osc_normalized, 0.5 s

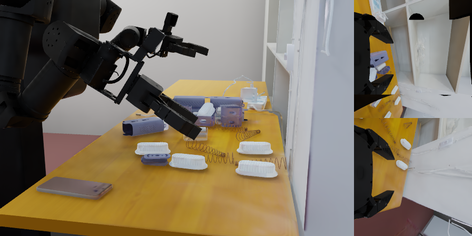R 483 -348 124, 80 19 -57, 25 -97 2, 108. L 376 340 241, 94 -25 -26, -25 -97 1, 108. Camera 619 -1164 341, -22 95 -22, 97 23 0

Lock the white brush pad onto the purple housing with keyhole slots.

[-0.221, 0.329, -0.046, 0.006, 0.003, 0.179, -1.00, 0.138, -0.238, -0.148, 0.219, 0.162, -0.288, -0.83]
